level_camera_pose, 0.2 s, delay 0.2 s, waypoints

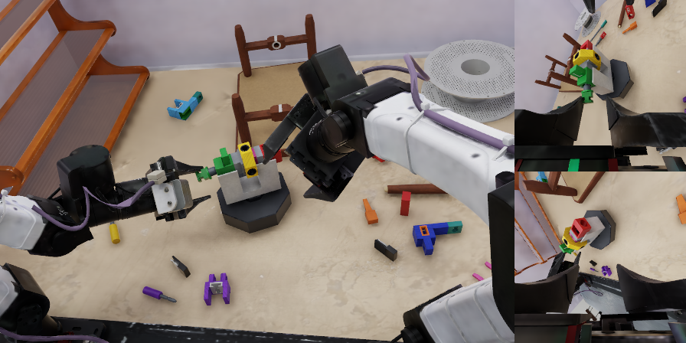R -33 543 497, -35 78 53, 68 60 -42, 77. L -191 589 536, 87 27 41, 15 65 -74, 46. Camera 701, -12 73 68, 99 16 0
R492636374465578553568560458077 L452647384587527541515565426046

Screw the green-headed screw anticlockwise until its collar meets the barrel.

R492636374465578552568559458076 L452644386584507553505598480046
